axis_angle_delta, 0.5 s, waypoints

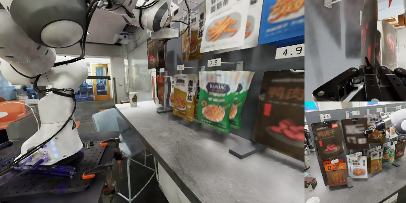R 519 287 512, 28 88 -38, -95 30 0, 8. Camera 316 -531 291, 13 97 -19, 99 -14 -3

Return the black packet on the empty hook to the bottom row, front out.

position: -1.5 -0.6 0.7; rotation: 0.96 -0.27 -0.01 0.2; gripper: 0.8
